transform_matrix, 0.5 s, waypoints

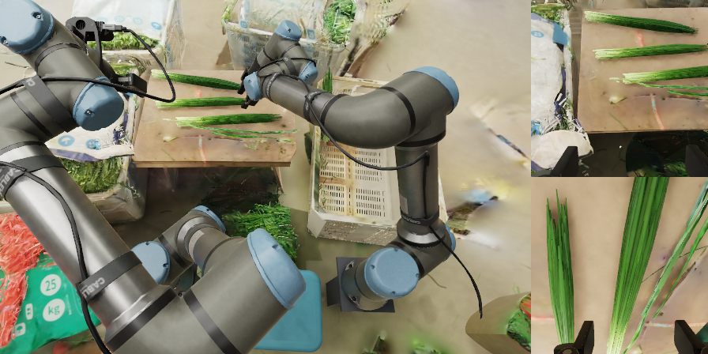R 626 108 122, -12 48 -87, -97 -25 0, 69. L 374 370 409, 46 0 -89, 2 -100 1, 88. Camera -131 26 956, 46 -1 -89, 2 -100 2
right matrix: 0.218 -0.968 -0.121 0.626 -0.839 -0.250 0.484 0.108 -0.499 -0.004 -0.867 0.122; gripper: 0.069
left matrix: 0.890 0.017 0.455 0.374 0.021 -1.000 -0.004 0.370 0.455 0.013 -0.890 0.409; gripper: 0.088

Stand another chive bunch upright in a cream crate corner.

right matrix: 0.102 -0.992 -0.070 0.618 -0.812 -0.124 0.570 0.147 -0.574 -0.001 -0.819 0.123
